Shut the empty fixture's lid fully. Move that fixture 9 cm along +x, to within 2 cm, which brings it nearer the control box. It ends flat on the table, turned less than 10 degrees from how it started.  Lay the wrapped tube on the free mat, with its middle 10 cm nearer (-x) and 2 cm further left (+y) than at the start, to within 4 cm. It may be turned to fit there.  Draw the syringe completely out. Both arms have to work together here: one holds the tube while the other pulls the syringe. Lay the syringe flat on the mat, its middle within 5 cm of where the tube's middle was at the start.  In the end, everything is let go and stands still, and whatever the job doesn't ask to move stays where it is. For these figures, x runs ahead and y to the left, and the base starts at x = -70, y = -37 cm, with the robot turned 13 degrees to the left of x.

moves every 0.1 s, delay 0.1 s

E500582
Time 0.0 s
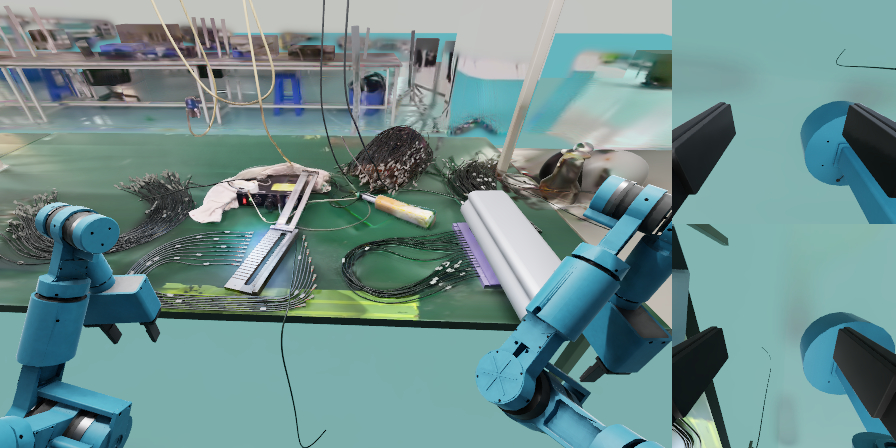C535 R608634333500600503500503400072e562612309 L394647352501600503600499504072e390629304 E500537

L499502499 E500582
L499502499 E500539
E500506
hold
hold
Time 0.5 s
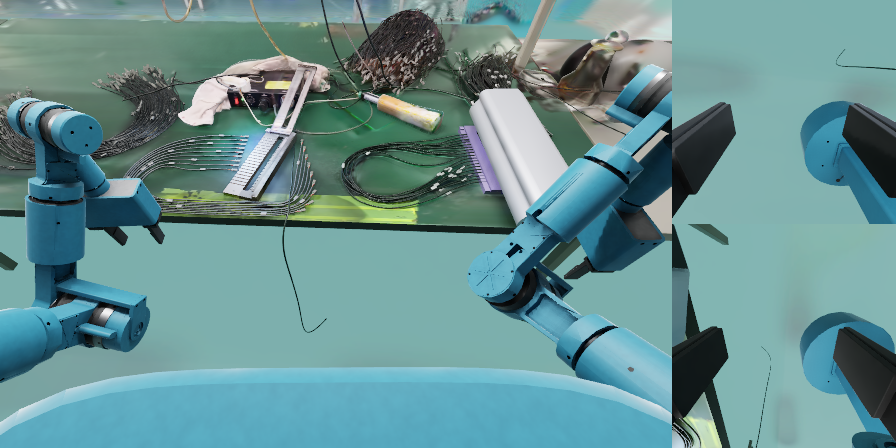C552 R608630333500600503500503400072e563607308 L394643351501600503600499505072e390624302 E500552

R500493500e500493500 L500494499e500494500
R500486500e500486500 L500486499e500486500
R500484501e500483498 L500484500e501482498
R500482500e500481497 L500482500e501480497
R500482499e500482499 L500482500e500481499
R500483500e501483497 L500483501e500480497
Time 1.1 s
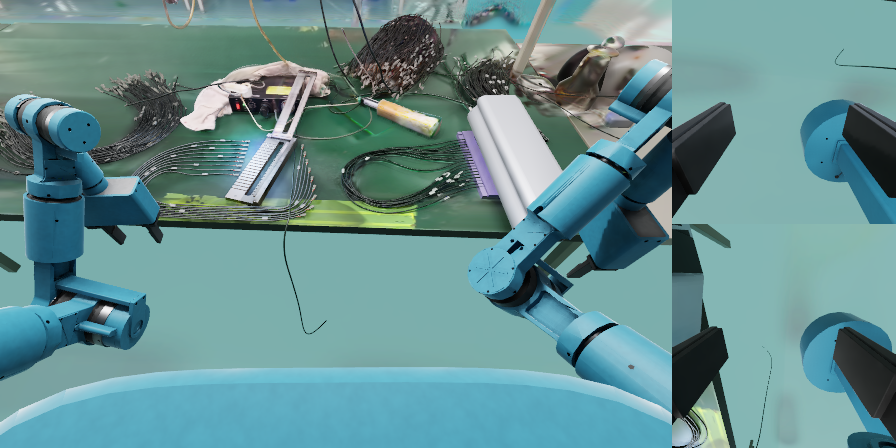C552 R608627331501600503499503400072e562605308 L394640350501600502600499505072e390623303 E500552

R500482500e501481497 L500481499e500479497
R500482500e500481498 L500482499e500481498
R500483501e501482497 L500483501e501480496
R500481500e501481497 L499482500e501479496
R500481500e500481498 L500482499e500480498
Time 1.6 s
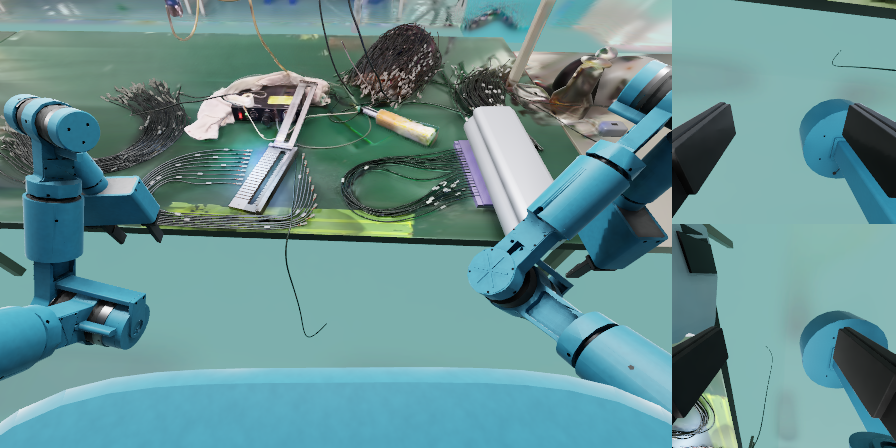C551 R612625334500600503500503400072e566603310 L398637353501600503600499505072e394620305 E500552

R500483501e500482496 L500483500e500480496
R500482500e501480496 L500482500e501478496
R500482499e500481497 L500481500e501479498
R500481499e500481499 L500482499e500481499
R500483501e501482497 L500483501e500481497
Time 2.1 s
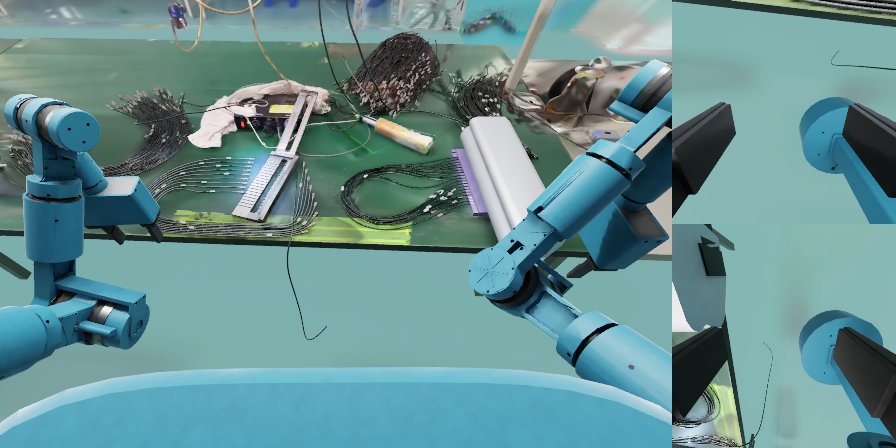C552 R610628334500600503500503400072e565606311 L396640352501600502600499505072e393623305 E500552

R500482500e501481497 L500481500e501479497
R500482500e501481498 L500482499e500481498
R500483501e501482496 L500483500e500481496
R500481500e501480497 L500482500e501479496
R500482499e500481498 L500482500e501480498
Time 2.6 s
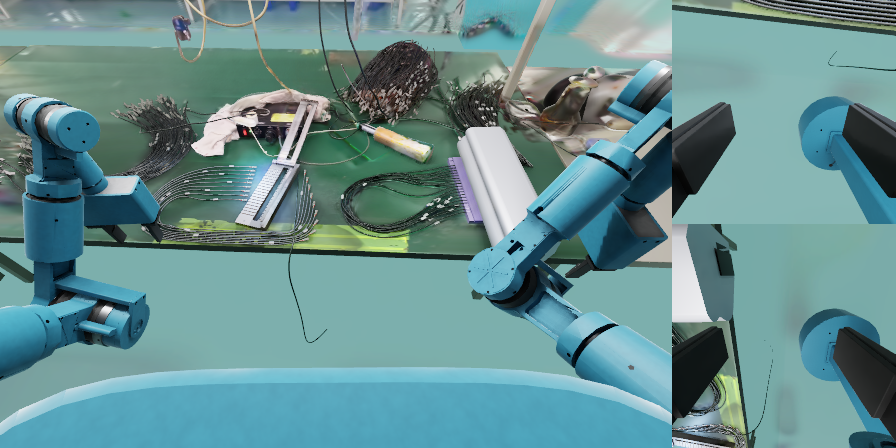C552 R608634332500600503499503400072e563612308 L394646351501600503600499505072e391629303 E500552

R500485500e501483496 L500484500e500481496
R500489500e501489496 L500490499e500486496
R501496500e501495498 L499496500e500494498
Re500499498 Le501498498
Re500499499 Le501498499
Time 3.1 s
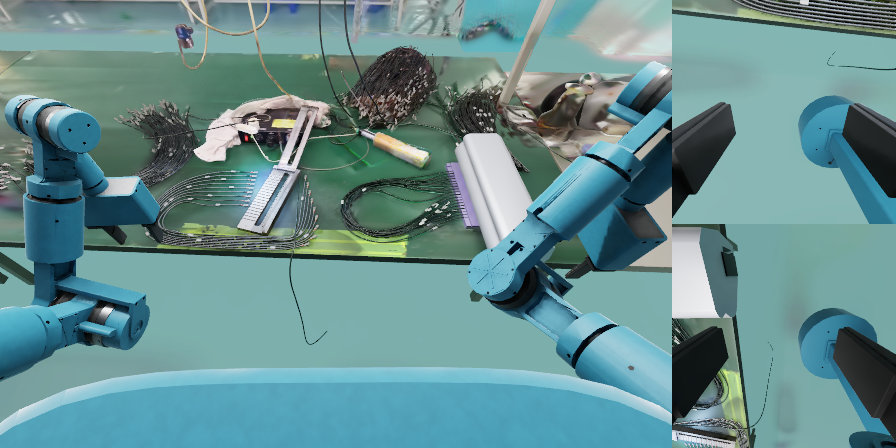C551 R607629337500600503502503400072e562606313 L393641352501600503600499507072e390623304 E500552

Re500499499 Le500498499
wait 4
B505498501
B510497502
B514496502
B517495502
B518494502
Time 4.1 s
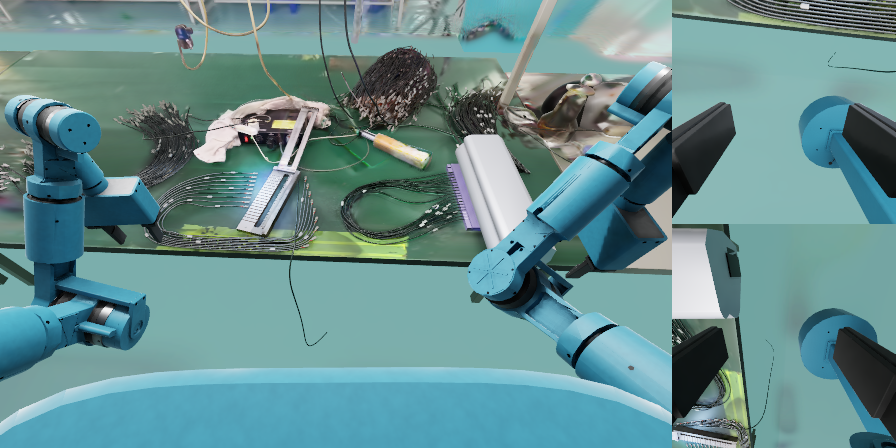C552 R609627332500600503500503400072e563605308 L395640350501600503600499505072e391622302 E500552

B518494503
B518494503
B518494503
B518494503
B518494503
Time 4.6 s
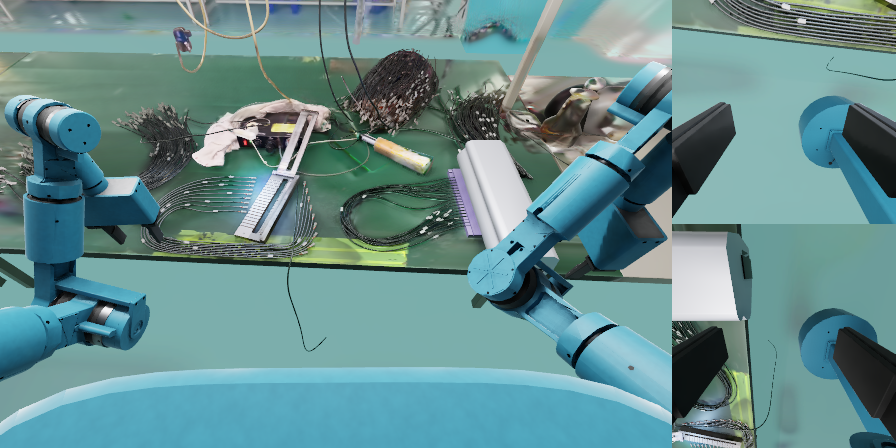C552 R609634334500600503499503400072e563611310 L395646354501600503600499504072e391628306 E500552

B518494502
B518494503
B518494503
B518494503
B518494503
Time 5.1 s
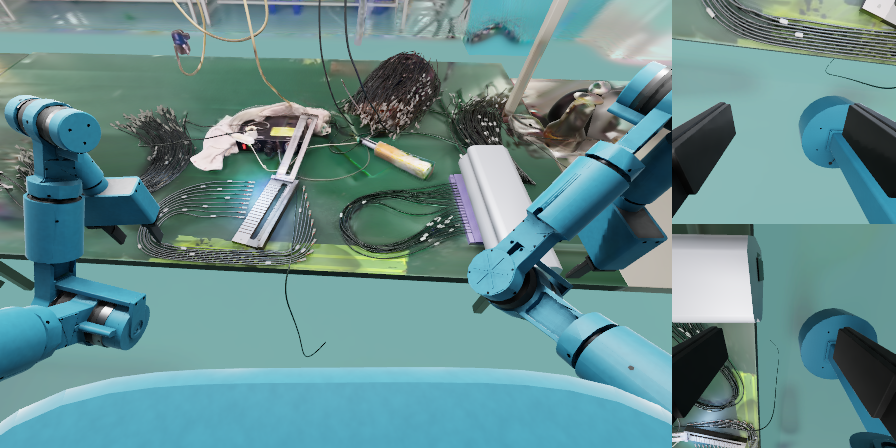C552 R609631334500600503500503400072e563608310 L394643352501600503600499505072e391625304 E500552

B518494502
B518494502
B517494502
B517494503
B517493503
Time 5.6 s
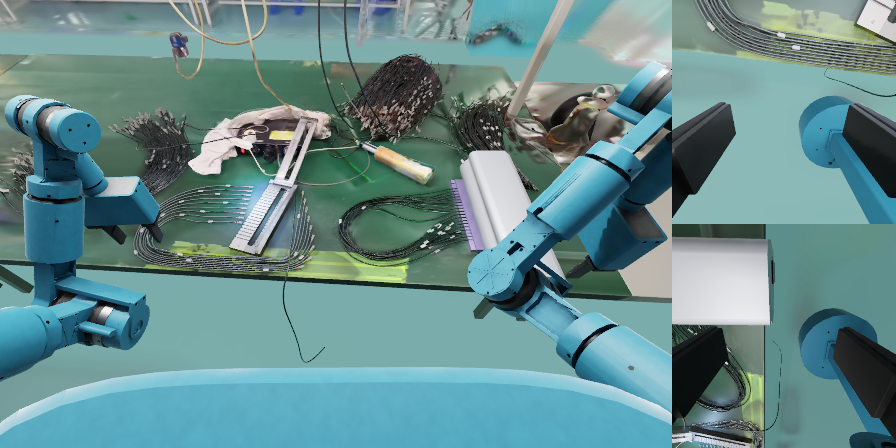C552 R608630334500600503501503400072e563608310 L394642350501600503600499506072e391625302 E500552

B518494503
B518494503
B518494503
B518494503
B518494503
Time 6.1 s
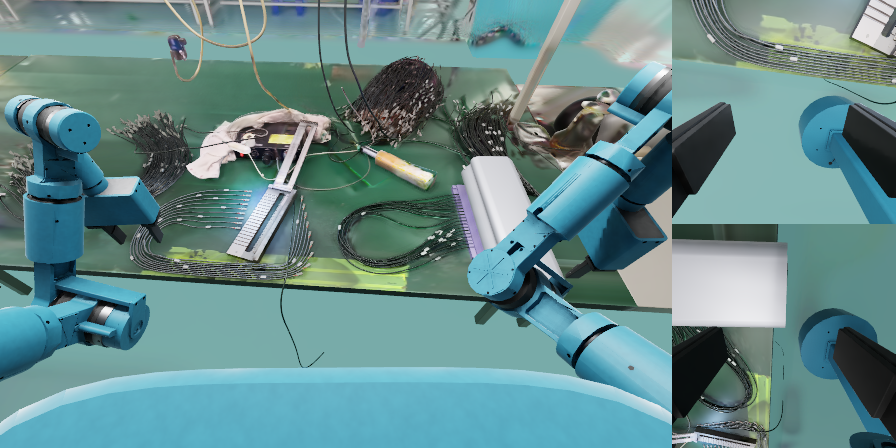C551 R612627335500600503500503400072e567605311 L398639353501600503600499505072e395622305 E500552

B518494503
B518494502
B518494502
B518494503
B518494503
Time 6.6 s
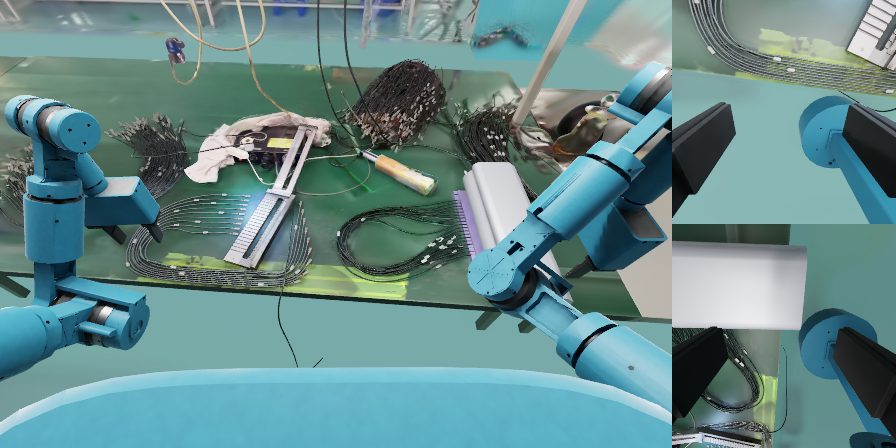C552 R609630332500600503499503400072e564607309 L395642353501600503600499504072e391624305 E500552

B518494503
B518494503
B518493503
B518493503
B518493502
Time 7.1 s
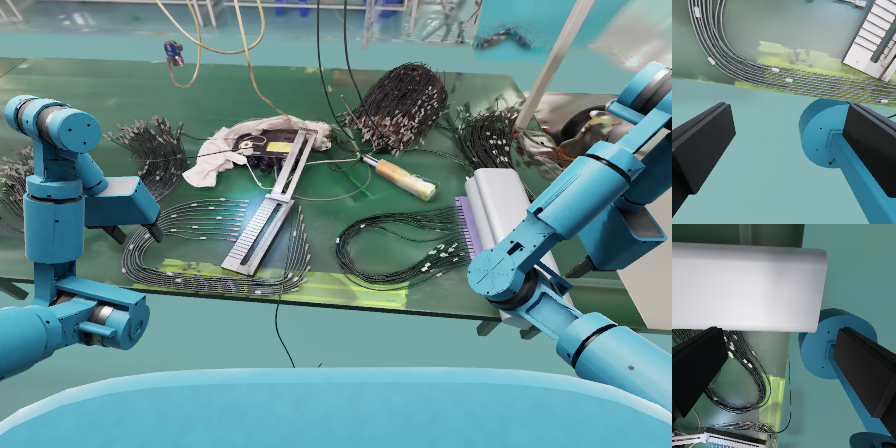C552 R602630331500600503500503400072e556608308 L388642350501600503600499505072e384625302 E500552

B518494502
B517494502
B517494503
B517494503
B518494503
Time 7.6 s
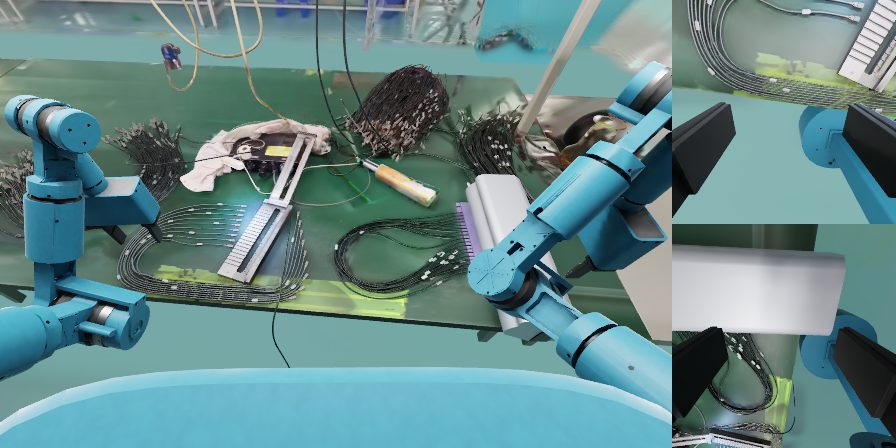C551 R610628334500600503500503400072e564606311 L396640353501600503600499505072e392623305 E500552

B518494503
B518494503
B518494503
B518494503
B518494503
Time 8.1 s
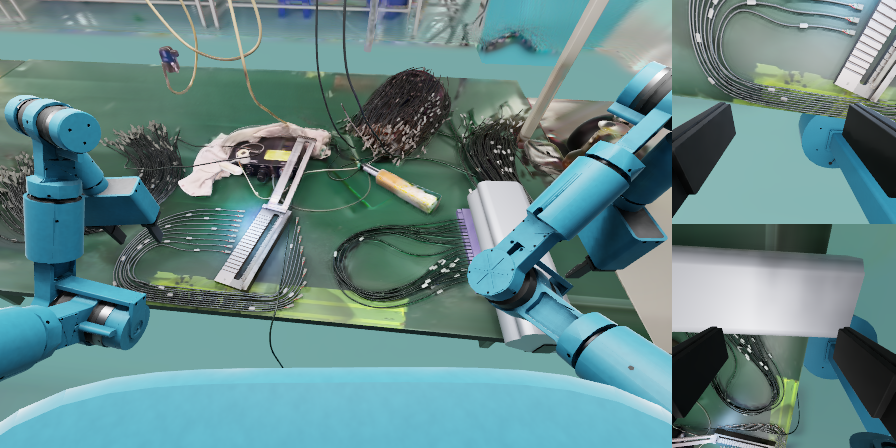C552 R608630335500600503500503400072e562607311 L394642353501600503600499505072e390624305 E500552

B518494503
B518494502
B518494502
B518494503
B518494503
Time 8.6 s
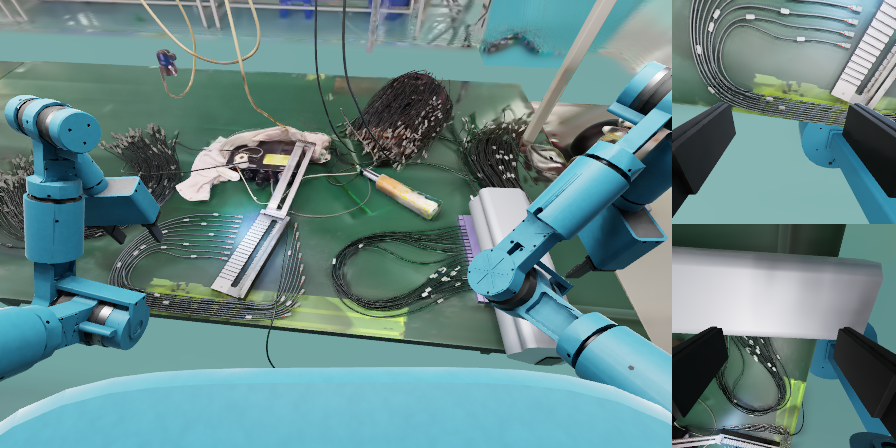C552 R609627333500600503499503400072e564605310 L395639353501600503600499504072e391622305 E500552

B517494503
B517494503
B517494503
B518494502
B518494502
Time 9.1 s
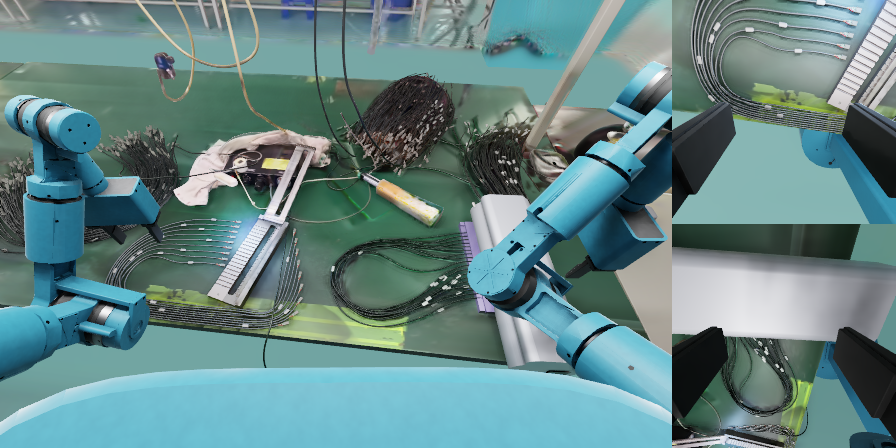C552 R609629333500600503500503400072e564607309 L395641352501600503600499505072e392624303 E500552

B518494503
B518494503
B518494503
B518494503
B518494503
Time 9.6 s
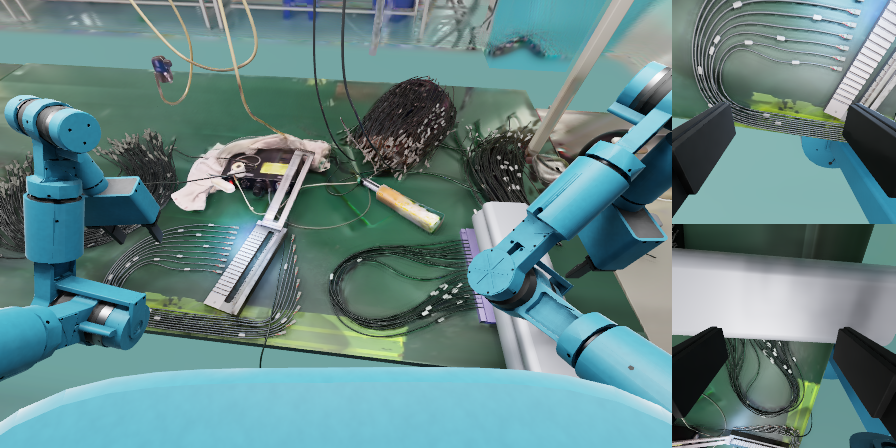C552 R609632330500600503499503400072e564609307 L395644350501600503600499504072e391626302 E500552

B518494503
B518494503
B517494503
B517493502
B517493502
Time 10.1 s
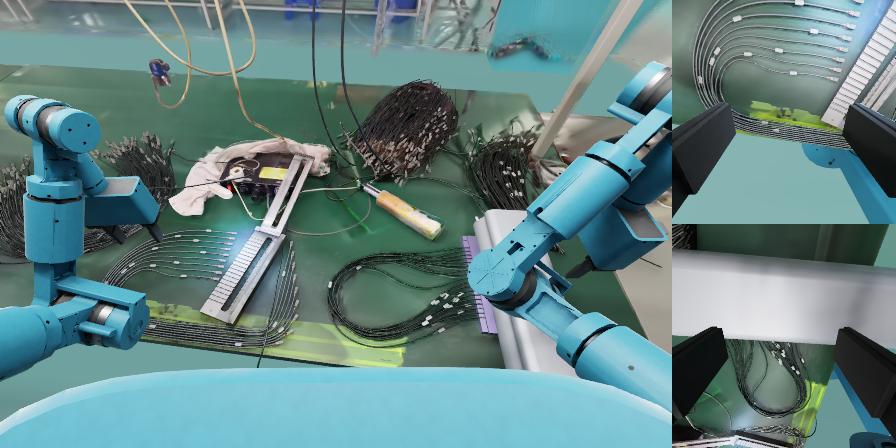C552 R610631331500600503500503400072e565609307 L396643349501600503600499505072e393626301 E500552

B518494503
B518494503
B518494503
B518494503
B518494503
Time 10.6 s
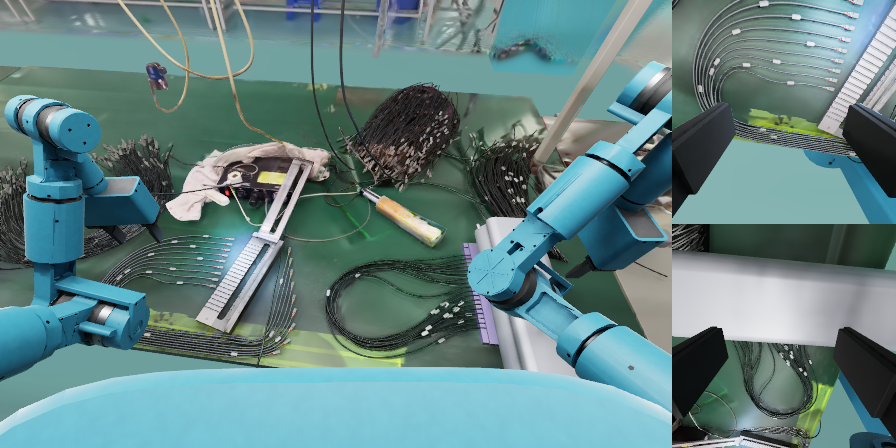C551 R611627336500600503500503400072e566605313 L397639355501600503600499505072e393622307 E500552

B518494503
B518494503
B518494503
B518494502
B518494502
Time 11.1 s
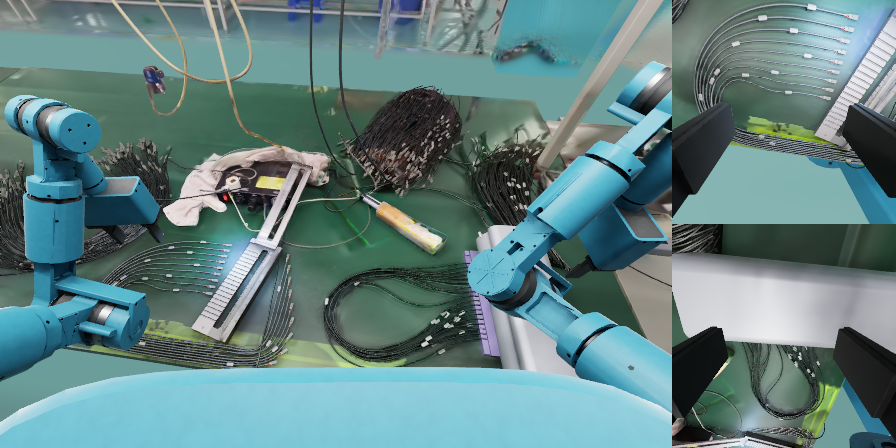C552 R609629334500600503500503400072e564607310 L395641353501600503600499505072e391624304 E500552

B518494503
B517494503
B517494503
B517494503
B518494503
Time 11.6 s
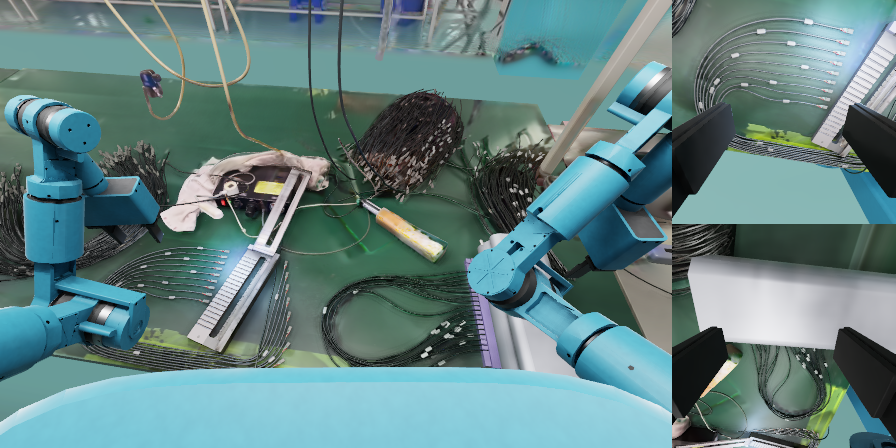C552 R607632331500600503500503400072e561609307 L393644350501600503600499504072e389626302 E500552

B518494503
B513495502
B508496501
hold
hold
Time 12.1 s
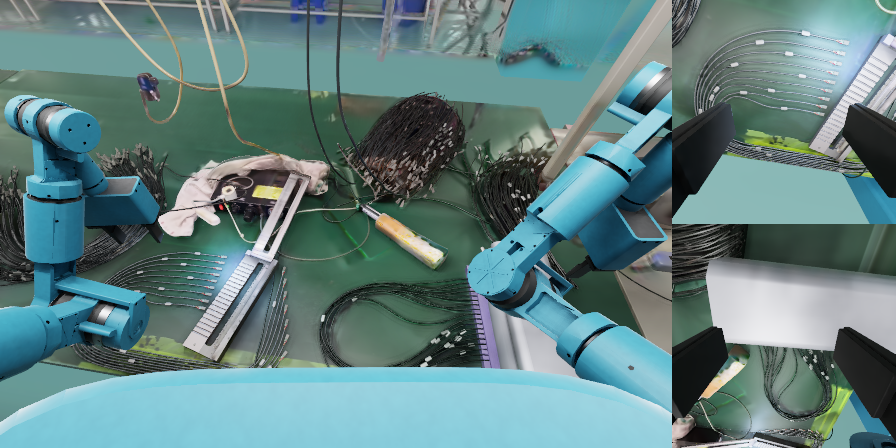C552 R609628335500600503500503400072e563606311 L395640352501600503600499505072e391623304 E500552

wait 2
L505497504501501500500
L509496507502501500500
L517492515505503499500
L526489522508504498500
L537485530511506498500
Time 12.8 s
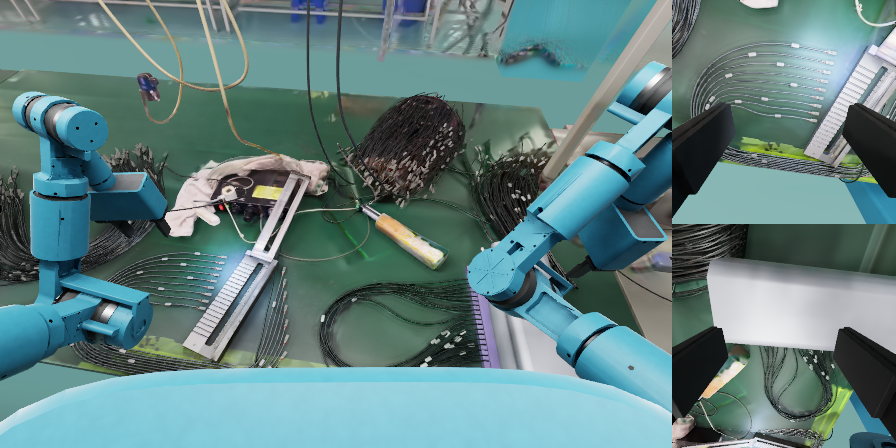C552 R609628335500600503500503400072e563606311 L400638357502600508600498502072e394622306 E500552

L544482535513507498500
L548483539514508498500
L550486540514508498500
L550493540514508497500
L551498540515509497500
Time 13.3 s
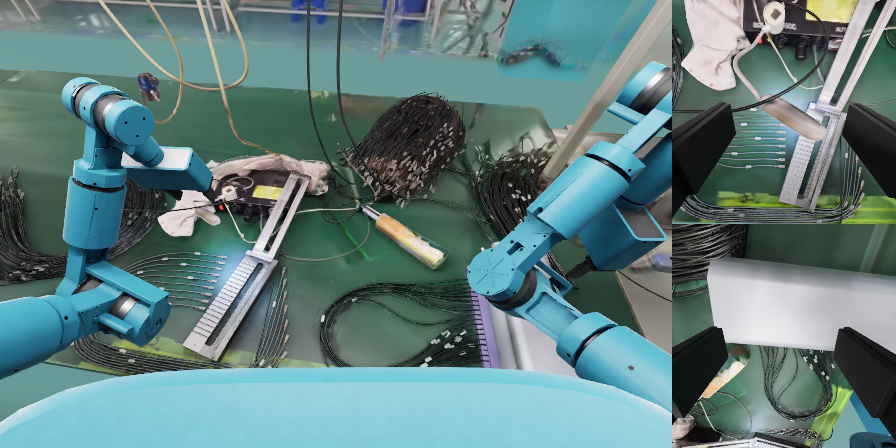C552 R609628335500600503500503400072e563606311 L424631378509594533599495488072e402618310 E500552

L550503539514508498500
L550507539514508498500e503502498
L550509539514508498500e500502499
L549509539514508498500
L545513538512507498500
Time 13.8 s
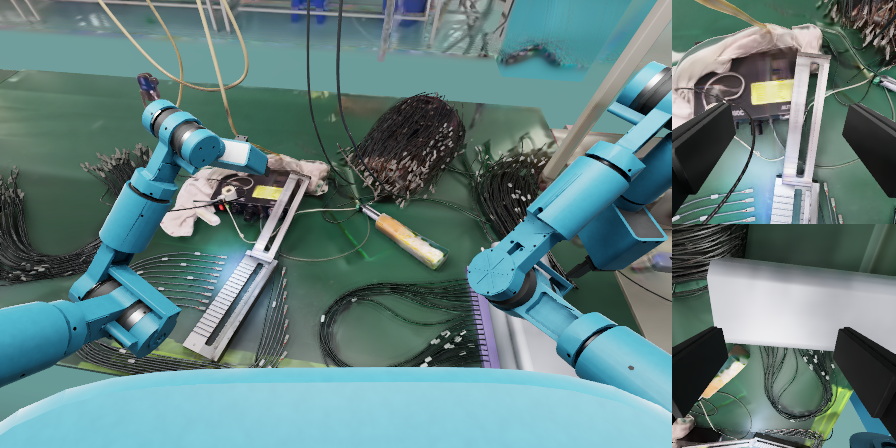C552 R609628335500600503500503400072e563606311 L452632402520580556596497472072e407619309 E500552

L542519536511506498500
L531524532508505499500
L522530527504503500500e500493506
L516534524e499490508
L510535522
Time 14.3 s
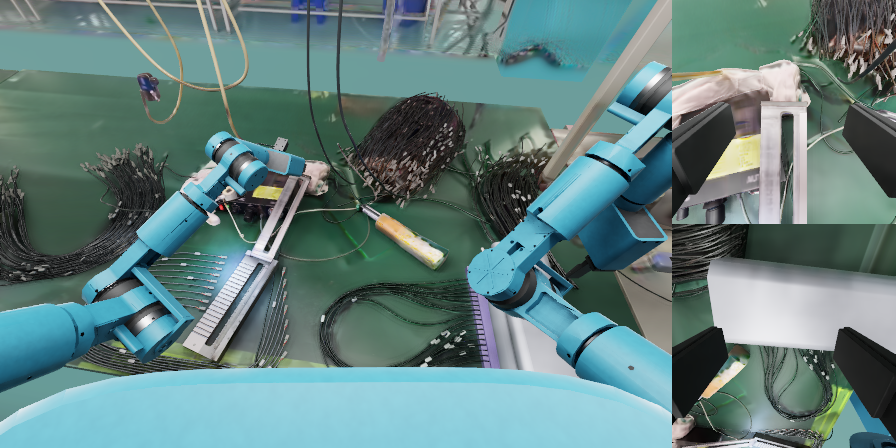C552 R609628335500600503500503400072e563606311 L470646419527570566593499463072e412619309 E500552

L507532519
L507527515
L504517510
L503510506e497491507
L502504503e494493506
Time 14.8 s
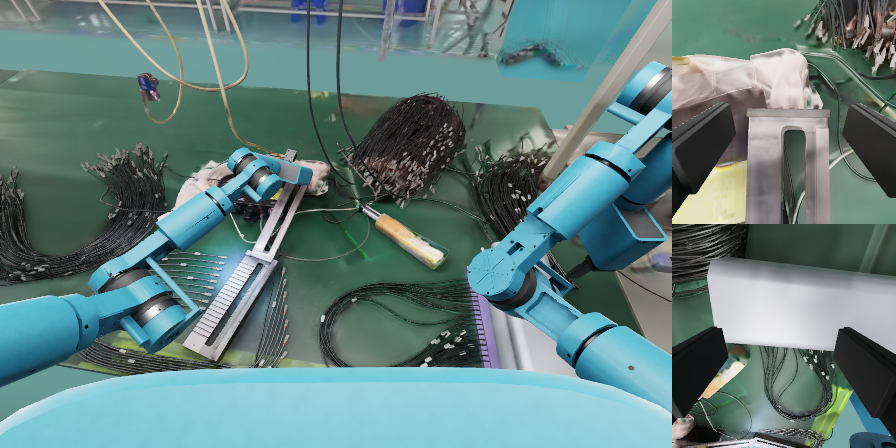C552 R609628335500600503500503400072e563606311 L473660428527571566593499463072e415615312 E500552

hold
hold
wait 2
L499504502
L498510504
L501512508
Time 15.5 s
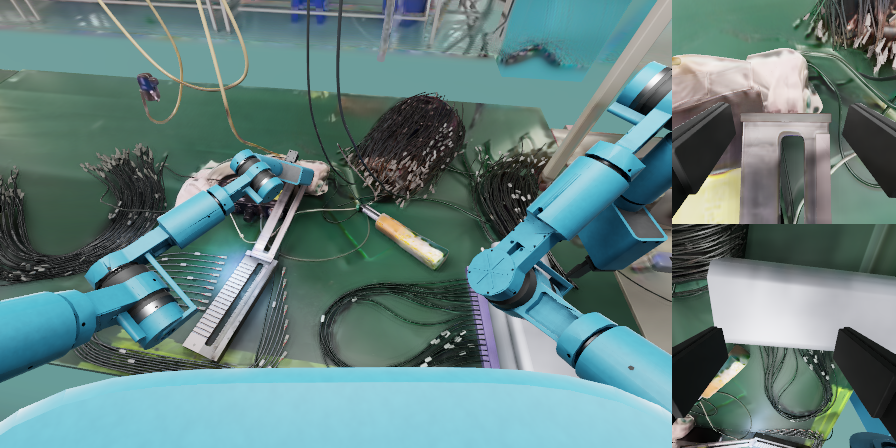C552 R609628335500600503500503400072e563606311 L473662429526570566593500463072e415613314 E500552

L504513511
L504510509e504485509
L503507507e501486509
L502502504
hold
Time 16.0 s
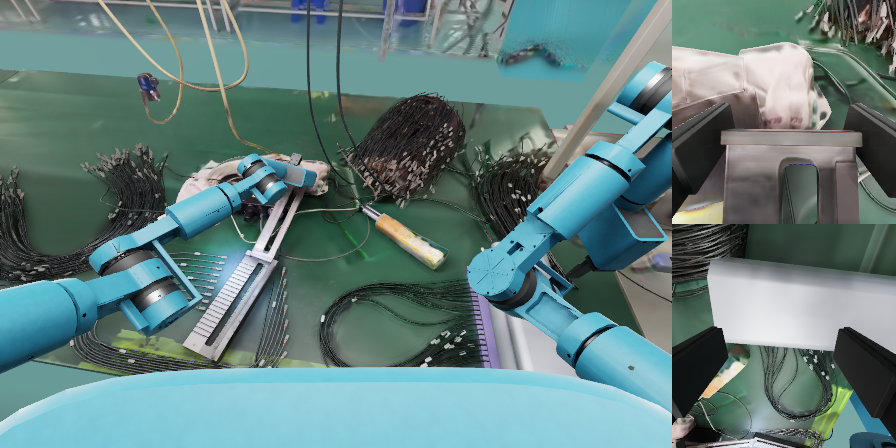C552 R609628335500600503500503400072e563606311 L474668433526571566593500463072e417608317 E500552

L500499500500501500494
L500500500500501500494
L499500500500500500489
L500499500500500500489
L500499500500500500489
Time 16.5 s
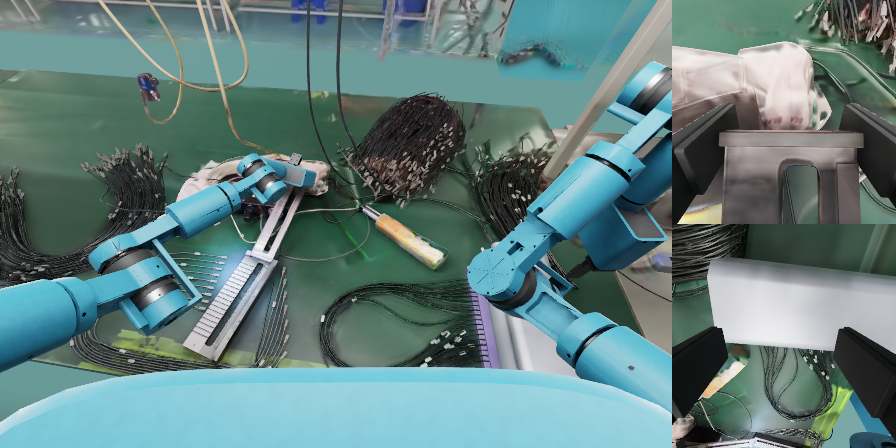C552 R609628335500600503500503400072e563606311 L474668433527571565593499462066e417607317 E500552

L500499500500500500494
L500500500500500500494
L500500500500500500494
L500499500500500500504
L500494499501500499500
L499489497502500499500
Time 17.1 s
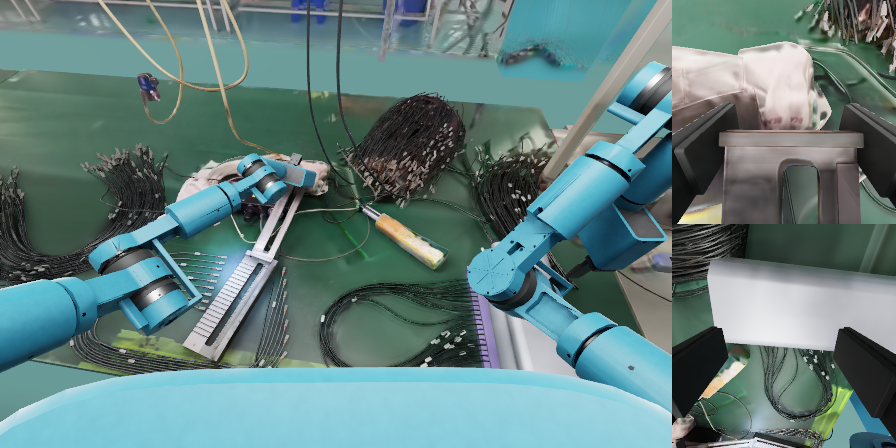C552 R609628335500600503500503400072e563606311 L475668433527570566593499462066e417608317 E500552

L497479495505500498500
L497470495508500497500
L498470499508500497500
L500468505508500496500
L503465510509500496500e491498502
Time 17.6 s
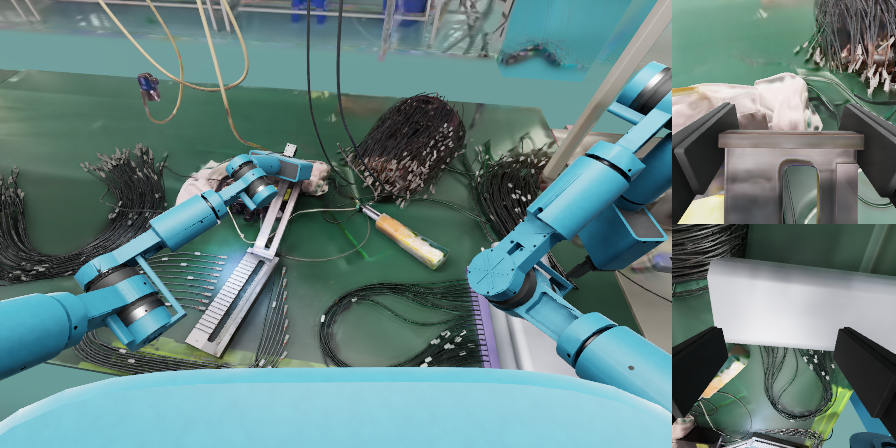C552 R609628335500600503501503400072e563606311 L473654432530561573593499463066e409614313 E500552

L503466512509500497500e493495504
L502468511508500497500
L502470510508500497500
L501479506506500498500
L501487502504501498500
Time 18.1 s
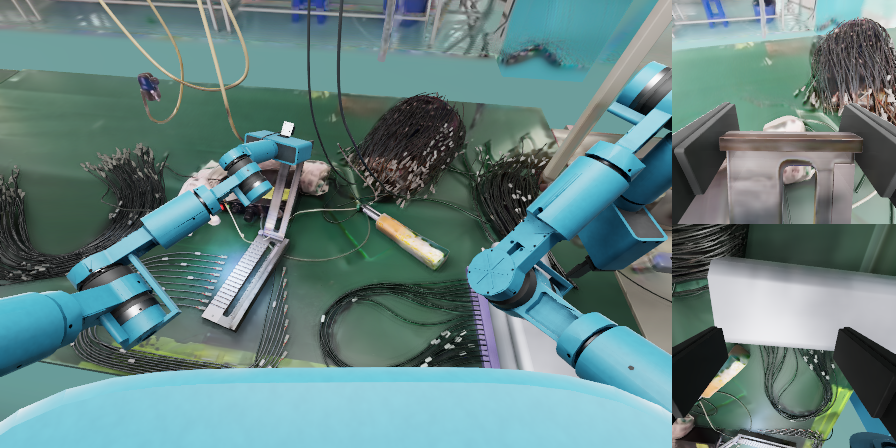C552 R609628335500600503500503400072e563606311 L475638438533547582593500463066e407614314 E500552

L500494501
hold
hold
hold
L499495496499500501508
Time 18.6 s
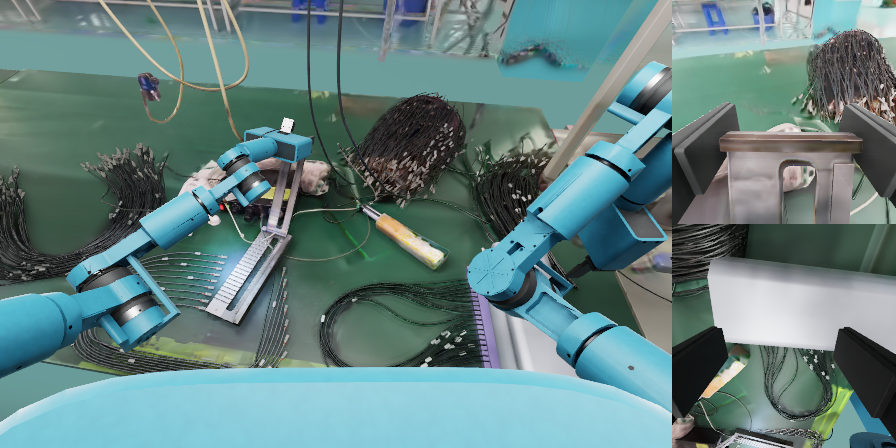C552 R609628335500600503500503400072e563606311 L475636438534544583593499462066e406614313 E500552

L497492492
L493484484496501502500
L489480476492501504500
L486477468485500507500
L484477461479500509500
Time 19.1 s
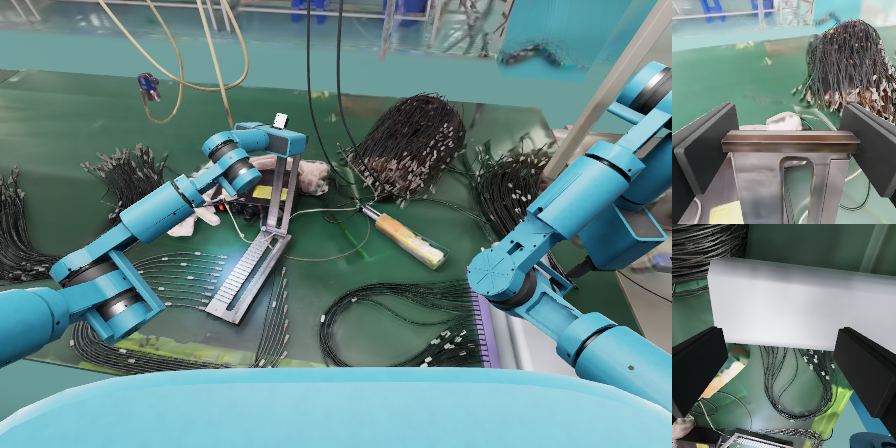C552 R609628335500600503500503400072e563606311 L471629429532555577593499462067e401610316 E500552

L485478463477501510500
L485482464476501511500
L487485465476500510500
L485487465476500510500
L484490462476501510500
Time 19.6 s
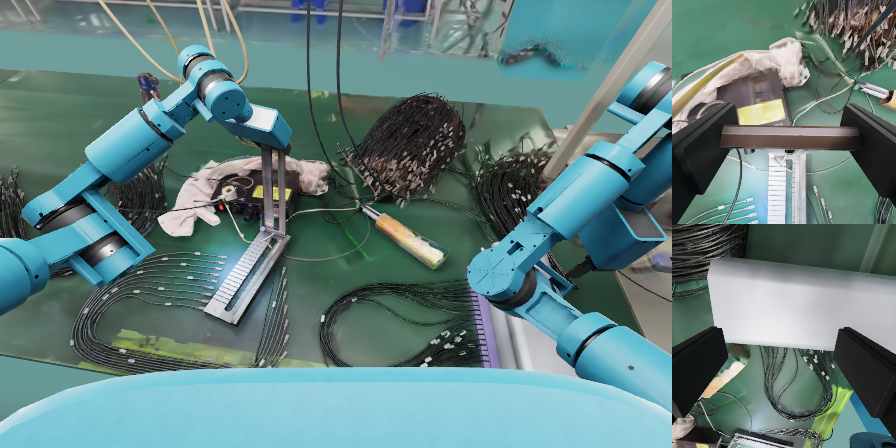C552 R609628335500600503500503400072e563606311 L462622408518589542593499462067e401589327 E500552

L483492460476501511500e523469507
L482495457480500509500e515486503
L483499454484500506500
L481505455487500506500
L482508457489500505500
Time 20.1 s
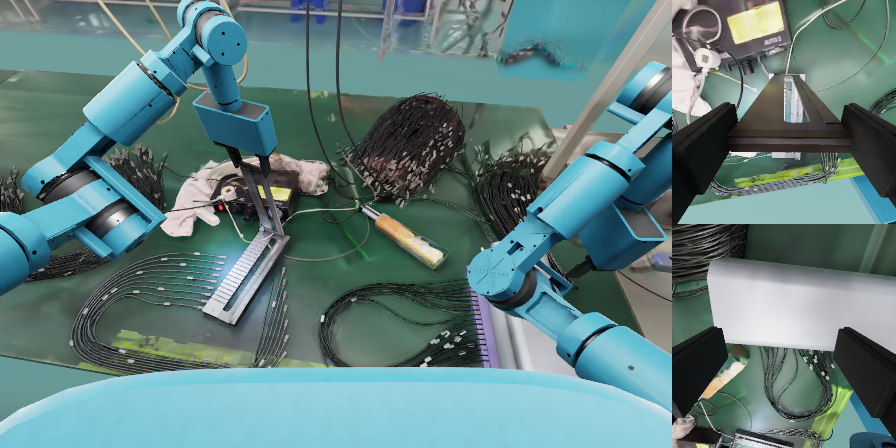C552 R609628335500600503501503400072e563606311 L453620384502600505592500461067e407579330 E500552

L481513457490500504500
L482516458491500504500
L482521458492500503500e493534488
L483525460493500503500e491537485
L485529462496500502500
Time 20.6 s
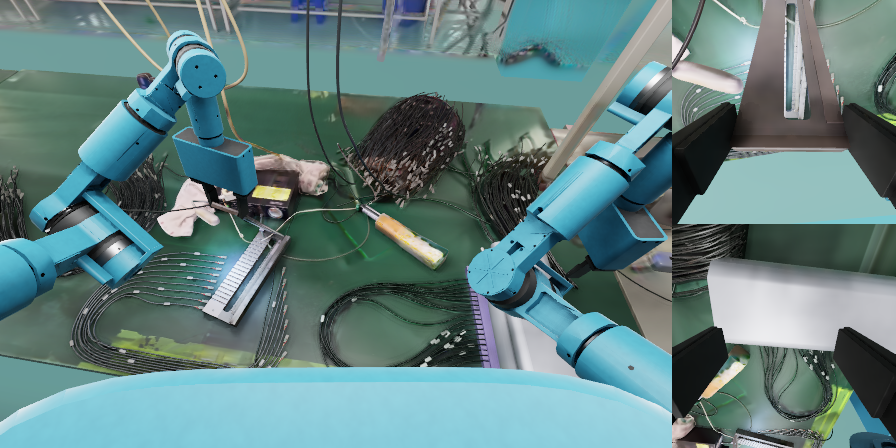C552 R609628335500600503501503400072e563606311 L443629360495599488592500461067e402593325 E500552

L485532463498500501500
L486535466
L486537469500500499500
L487540472502500498500e472533473
L489543474503500499500e472531471
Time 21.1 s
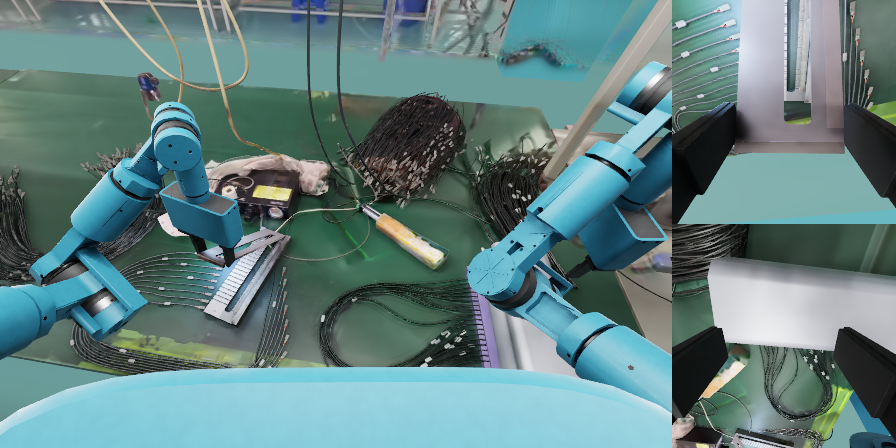C552 R609628335500600503500503400072e563606311 L436647342495599486592499462067e392613313 E500552

L488545477504500499500
L491546479505500498500
L493543484506500498500
L495540488506500497500
L495533491506500497500e488522466
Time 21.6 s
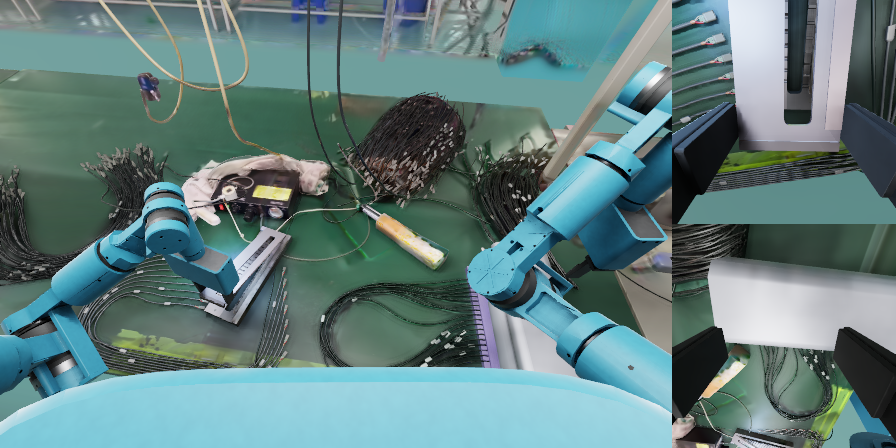C552 R609628335500600503500503400072e563606311 L432670333499600497592500462067e380628297 E500552

L496529493505500498500e494521468
L499520495503500498500
L499512497502500499500
L499506498
hold
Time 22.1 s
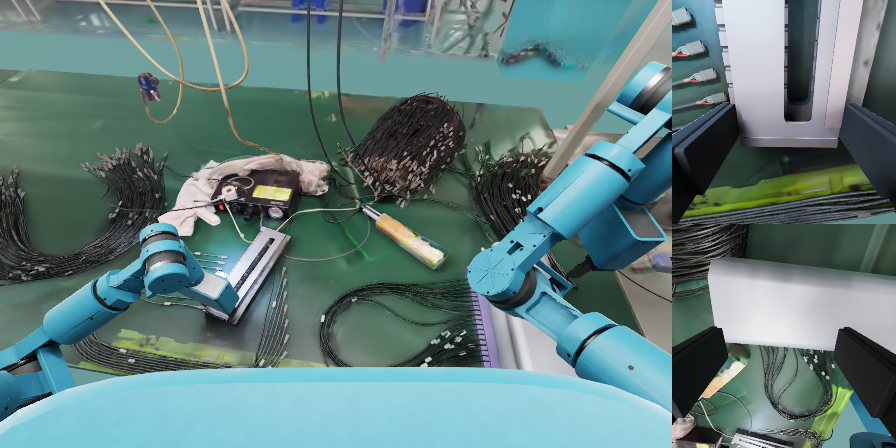C552 R609628335500600503500503400072e563606311 L431682331503600504592499461066e375635285 E500552

hold
hold
R505498503501501498500 L500499500500499500514
R510498505501502496500 L500499500500499500506
R521496511502505491500
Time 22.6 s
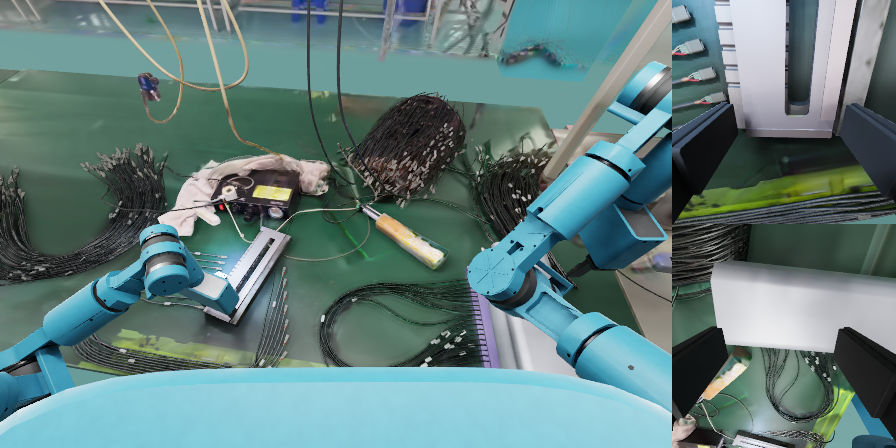C552 R610628336502600504499504400072e564606311 L431682331503600505592499462070e375636284 E500552

R531494516504507486500e518513499
R541488523507508481500e525517499 Le507505495
R551482528508509477500 Le508505494
R553473534511509475500
R553466537513509473500
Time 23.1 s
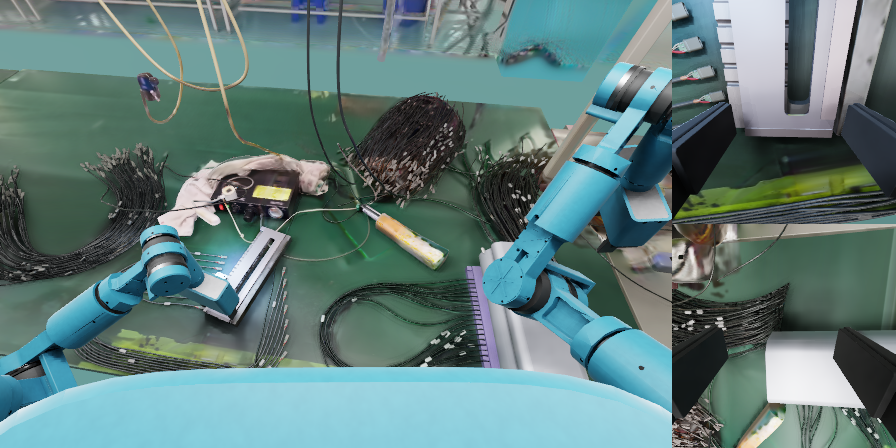C552 R631621348536592514488520403072e572612311 L430682331502600505593500462071e377637283 E500552

R546459539515507474500e525511499 L500494501
R539454540516505475500e527511500 L500488501
R532448542517503474500 L508478503501501500500
R524446544518501475500 L516470506502502499500e524498513
R513445545518497477500 L531476510503505498500e533499513
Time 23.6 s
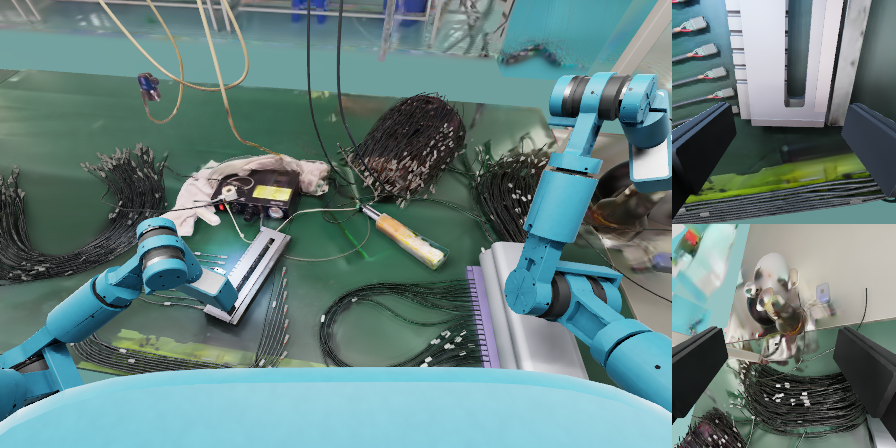C552 R653597372576556533496555416072e583617310 L432676331502600505592500461071e380636286 E500552

R504444546518495477500 L543485512504506497500
R492445547518492479500 L546489512504506497500
R483447548517490480500 L546490512504506498500
R472454548517487481500 L545491512505506498500e540500504
R464460547515485482500 L545491512505507497500e541501501
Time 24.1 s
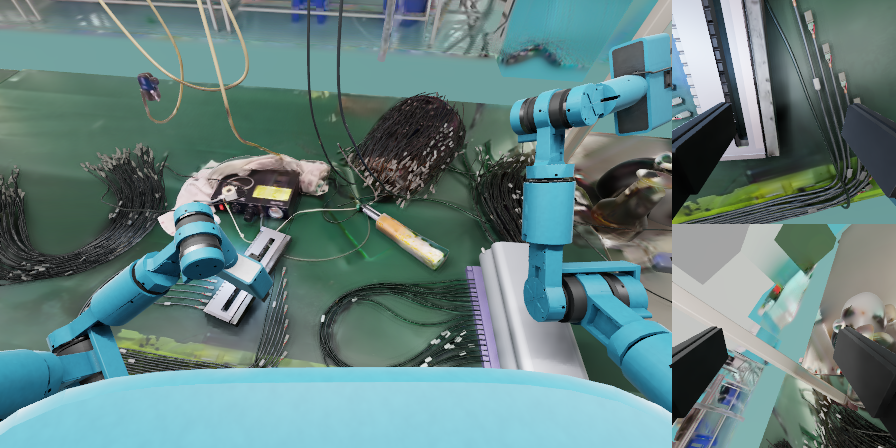C552 R650567398583507556532576443072e591620310 L454668338507599512588500452071e396634294 E500552

R455467545513483484500 L541492509503506497500
R449473544512481486500 L533494508503504498500
R444484540509480488500e507505495 L522495506502503499500
R442492536507480489500e506505495 L512496503e516500497
R447500529505481491500 L506498501e513503494
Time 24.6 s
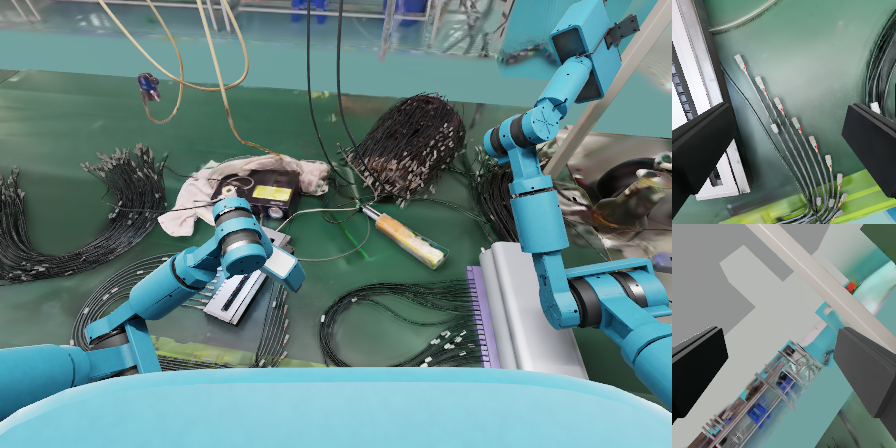C552 R622552421555471578566572480072e598623308 L471665343511598517583500445071e410633296 E500552

R455504523503484493500 L502498501
R464507517501488495500
R472507512500490496500
R482505507500493498500
R489503504500496499500
